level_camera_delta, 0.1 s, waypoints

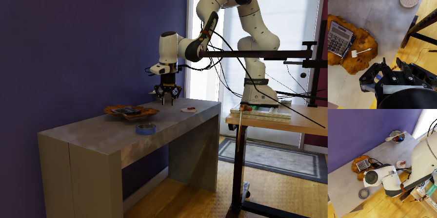R 21 230 1182, 0 98 22, 99 3 -15, 43. Camera 336, 0 22 98, 100 -1 0

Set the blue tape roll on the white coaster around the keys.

R466518419488524499501
